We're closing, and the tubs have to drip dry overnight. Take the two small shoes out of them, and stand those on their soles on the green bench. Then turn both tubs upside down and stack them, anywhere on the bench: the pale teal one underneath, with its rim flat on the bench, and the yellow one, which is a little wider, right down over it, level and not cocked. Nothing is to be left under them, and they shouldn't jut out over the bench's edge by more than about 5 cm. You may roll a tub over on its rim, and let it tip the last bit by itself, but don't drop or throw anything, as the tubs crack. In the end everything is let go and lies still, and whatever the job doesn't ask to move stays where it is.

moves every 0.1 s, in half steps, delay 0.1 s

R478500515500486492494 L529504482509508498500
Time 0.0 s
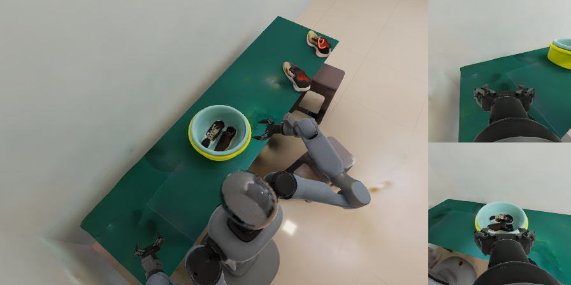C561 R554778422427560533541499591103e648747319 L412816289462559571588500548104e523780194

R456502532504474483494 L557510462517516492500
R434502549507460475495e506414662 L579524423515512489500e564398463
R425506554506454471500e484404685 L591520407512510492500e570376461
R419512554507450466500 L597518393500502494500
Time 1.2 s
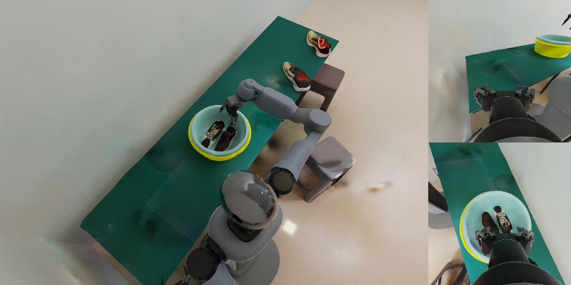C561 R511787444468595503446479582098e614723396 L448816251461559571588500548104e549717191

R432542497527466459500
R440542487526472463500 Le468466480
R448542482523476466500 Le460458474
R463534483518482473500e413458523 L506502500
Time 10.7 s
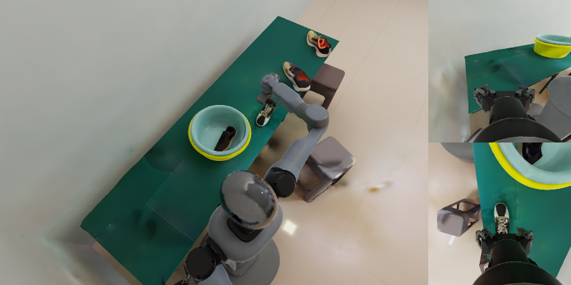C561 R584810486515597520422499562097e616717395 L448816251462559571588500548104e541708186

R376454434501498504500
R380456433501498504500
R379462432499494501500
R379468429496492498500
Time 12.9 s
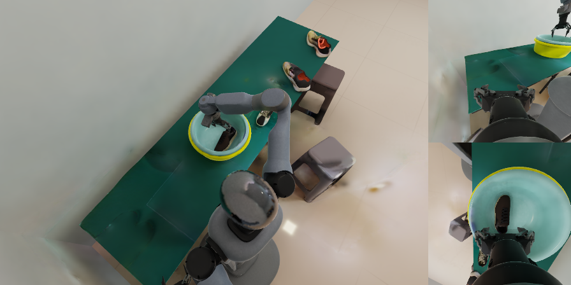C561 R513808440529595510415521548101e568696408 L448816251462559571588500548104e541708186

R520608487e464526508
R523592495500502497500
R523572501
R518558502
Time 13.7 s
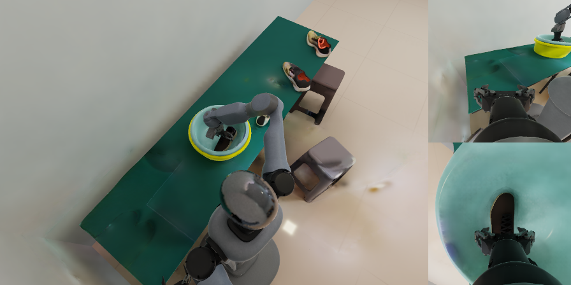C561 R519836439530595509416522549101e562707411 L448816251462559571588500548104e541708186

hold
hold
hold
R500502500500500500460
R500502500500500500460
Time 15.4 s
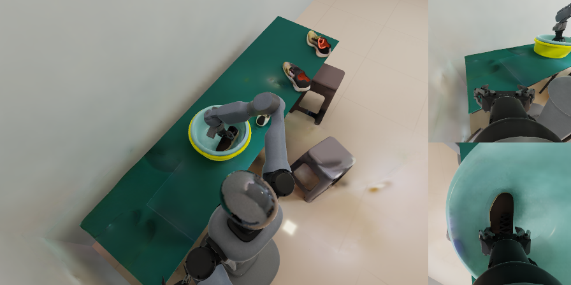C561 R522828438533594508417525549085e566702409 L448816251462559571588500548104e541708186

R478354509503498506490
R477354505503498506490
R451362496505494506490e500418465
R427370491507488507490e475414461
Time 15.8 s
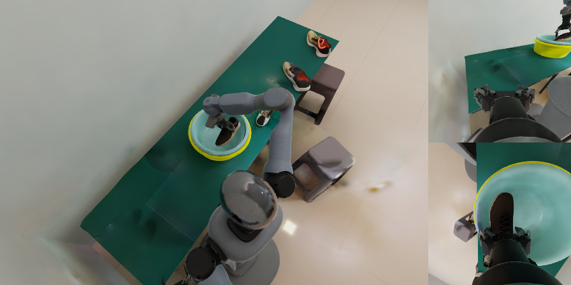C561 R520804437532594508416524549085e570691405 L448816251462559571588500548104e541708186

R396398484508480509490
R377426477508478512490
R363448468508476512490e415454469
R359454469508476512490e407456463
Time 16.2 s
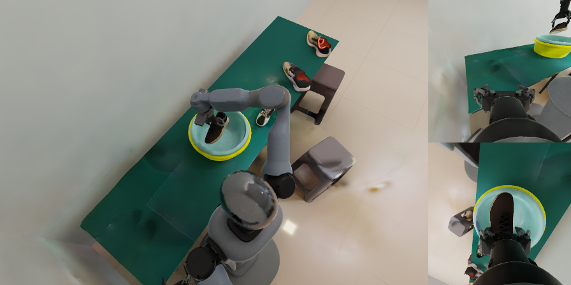C561 R496786431524596515408517536085e559679399 L448816251462559571588500548104e541708186

R358466475509474510490
R355478475508474512490
R357506470505472512490
R357522473505472512490e408518479
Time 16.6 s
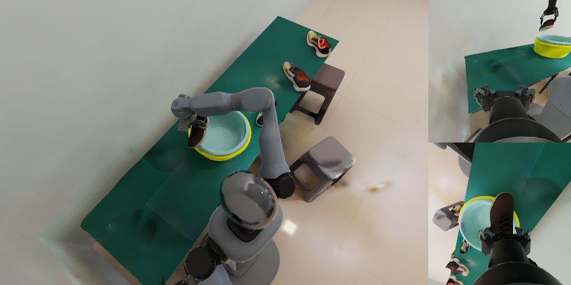C561 R473783425516596523403511521085e542676394 L448816251462559571588500548104e541708186

R369552478504472510490e409536486
R378570481502474509490
R402594487500478508490
R410606490500480508490
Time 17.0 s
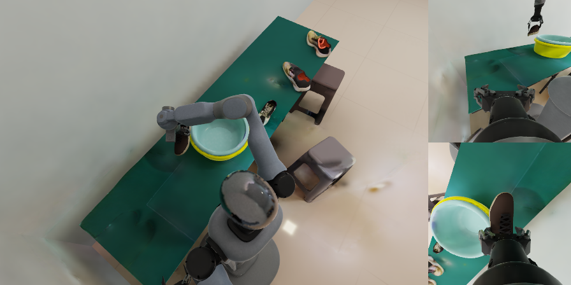C561 R449796421506596526400506502085e525685392 L448816251462559571588500548104e541708186

R432618497498482507490e455598519
R441624500498484507490e466608522
R457618501495490507490
R465608500497492506490
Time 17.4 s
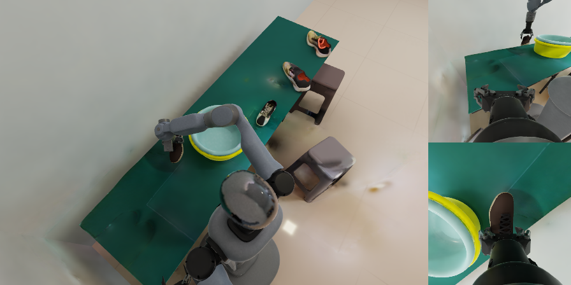C561 R437821420500597526401503489085e516703395 L448816251462559571588500548104e541708186

R474580502501494504490
R484560503e495562507
R486538505e504554510
R489530499
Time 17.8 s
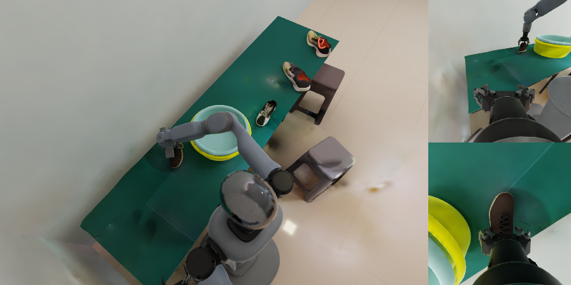C561 R435839420498597525401502485085e512717395 L448816251462559571588500548104e541708186

R487510501
R486496502
R487492501
R486492499
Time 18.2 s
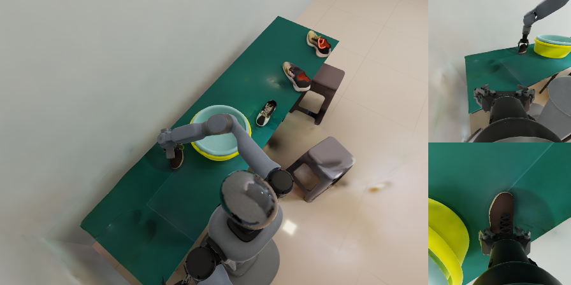C561 R435841420498597525401502486085e512720396 L448816251462559571588500548104e541708186

R486492499
R487492501
R490494501
R494496503
R496496501
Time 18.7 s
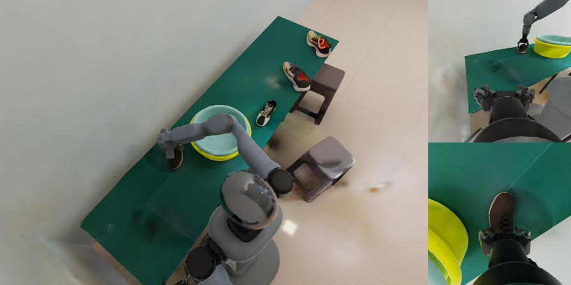C561 R434841420497597525401501486085e512720396 L448816251462559571588500548104e541708186

R496496501
R497498500
hold
hold
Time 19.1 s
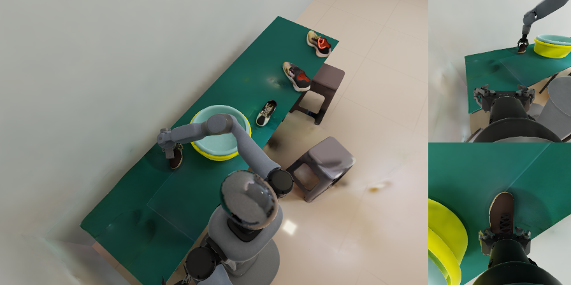C561 R433840420497597526401501486085e512720396 L448816251462559571588500548104e541708186

hold
R500500500500500500518
R500500500500500500517
R502476493500500500515
R504454486497500500505e522484515
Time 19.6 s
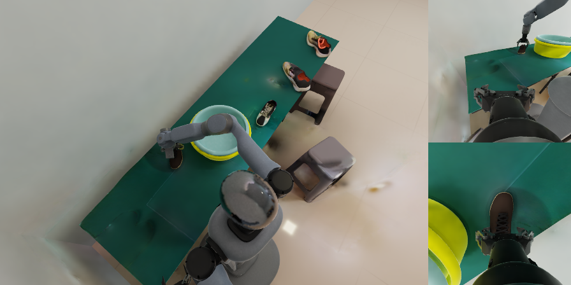C561 R433840420497597526401501486098e513719396 L448816251462559571588500548104e541708186

R504418483e532466517
R504398480
R510376491496502501500
R525372504490506501500
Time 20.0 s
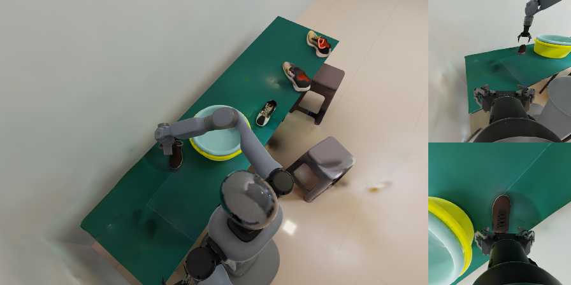C561 R434819417497597523401500486101e520710399 L448816251462559571588500548104e541708186

R551380535481512503500e581450529
R566394549477514505500e591462531
R586422571477516505500
R590440578480514505500
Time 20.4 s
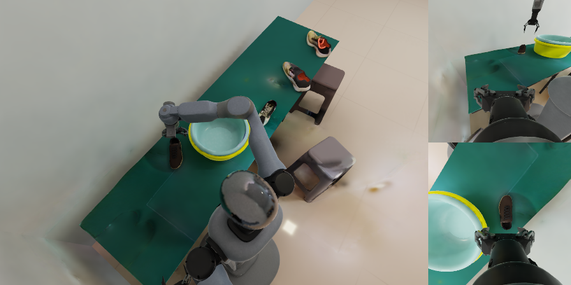C561 R446797426496599509400496495101e535701404 L448816251462559571588500548104e541708186

R590472581484512503500
R581492578489508502500
R565508557491504502500e541494506
R553516546494504500500e527492503
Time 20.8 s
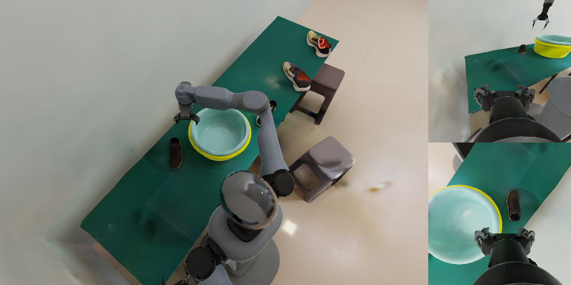C561 R461793439494600501400494501101e548701408 L448816251462559571588500548104e541708186

R528508525
R510504508
R503504497
R503504497
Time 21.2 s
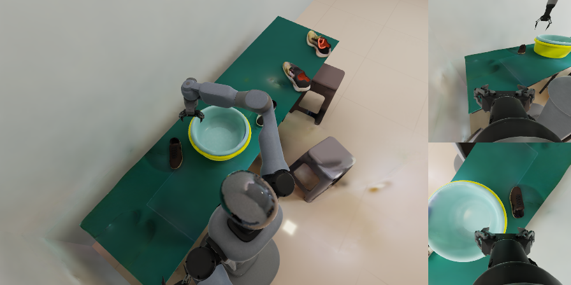C561 R465794444494600500400494503101e551700408 L448816251462559571588500548104e541708186

R503504497
R503504497
R504504499
R503504497
R501502499
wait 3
R499528501499500501473
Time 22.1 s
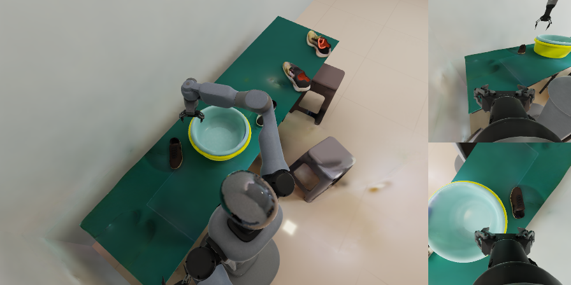C561 R466794443494600500400494502101e550701408 L448816251462559571588500548104e541708186

R497556500499500501473
R499574499500500500480
R496572498501500499495
R494562497
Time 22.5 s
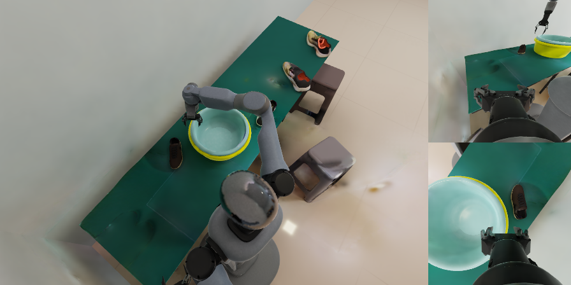C561 R465805444493600499400493503075e549704409 L448816251462559571588500548104e541708186

R496554498
R497540503
R499532501
R496516501
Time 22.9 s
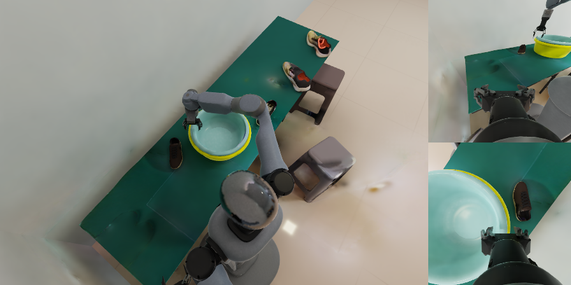C561 R465815443494600499400494502075e547709410 L448816251462559571588500548104e541708186

R499504501
hold
hold
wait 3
R497500500501500501460
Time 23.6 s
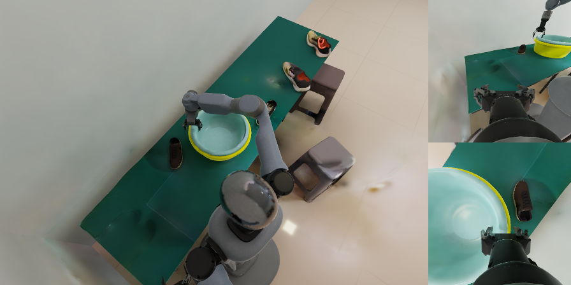C561 R465817443494600499400494502075e546709410 L448816251462559571588500548104e541708186

R497500500500500500460
R500500500500500500460
R501500501500500500460
R507502502500500500465
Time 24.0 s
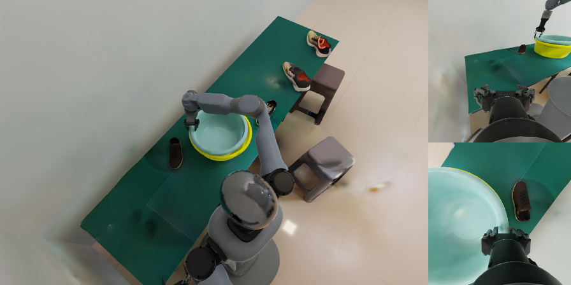C561 R463816443493600500400493502035e546709410 L448816251462559571588500548104e541708186

R507502502500502500467
R504502502500502500467
R503502500499500499467
hold
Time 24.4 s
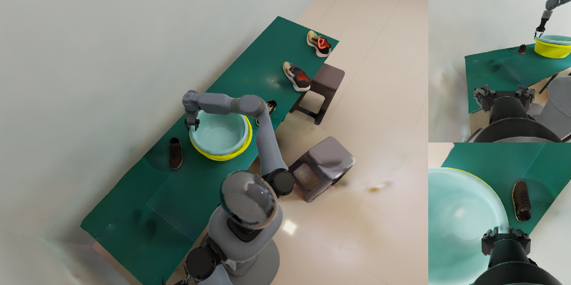C561 R464816443493600500400493503034e547709410 L448816251462559571588500548104e541708186

hold
hold
hold
R500484500
R497464500
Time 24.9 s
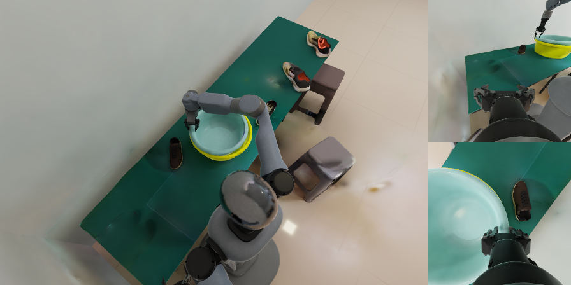C561 R464816443494600499400494503034e547709410 L448816251462559571588500548104e541708186

R496436501501500504490
R490418501502500509468
R490402501502500517469
R492396497500498524470
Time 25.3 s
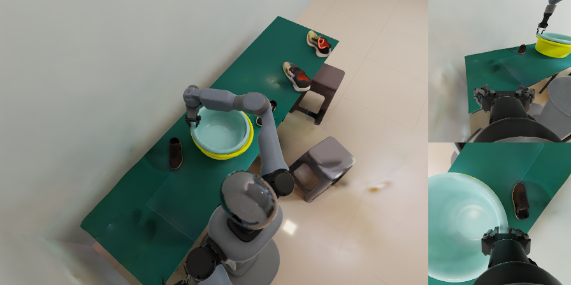C561 R466803444491600500400491503030e554704409 L448816251462559571588500548104e541708186

R500390497500498530490
R503388494501498531490
R500378492501498528490
R499372493500498527490
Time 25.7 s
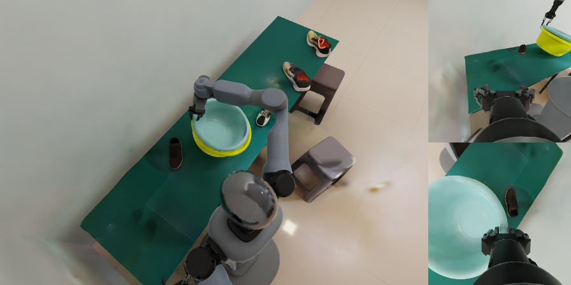C561 R469786444475597500403475504029e569698408 L448816251462559571588500548104e541708186

R497364494500498524490
R500364497502498523490
R499364496502498523490
R497364497502498523490
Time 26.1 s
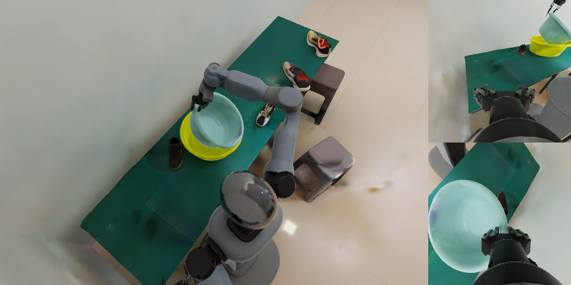C561 R471762444461592500408461504028e582695405 L448816251462559571588500548104e541708186

R489366485503502521490
R483366475502506523490
R463390439502510520490
R450414415503516516490
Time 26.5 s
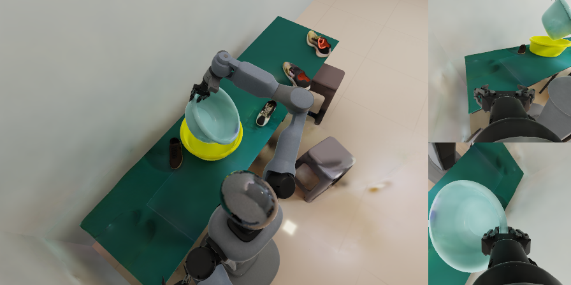C561 R469738440449586503415449508028e588692402 L448816251462559571588500548104e541708186

R439440391503510516490
R436450385505506517490
R436466385505502520490e505480487
R435472381506498522490
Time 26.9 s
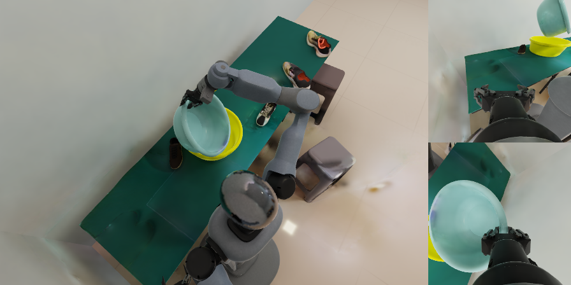C561 R458728422440579510422439515028e590688400 L448816251462559571588500548104e541708186

R439484382506496524490
R436490379506492524490
R438498381504488526490
R438504381504486526490
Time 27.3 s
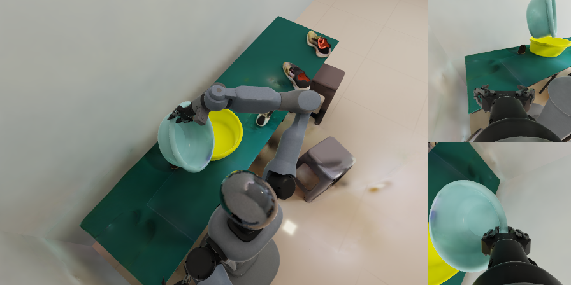C561 R446726400427568511434426512028e590687399 L448816251462559571588500548104e541708186

R441510381504486529490
R441512381504484529490
R442518382501482528490
R442518382503482530490
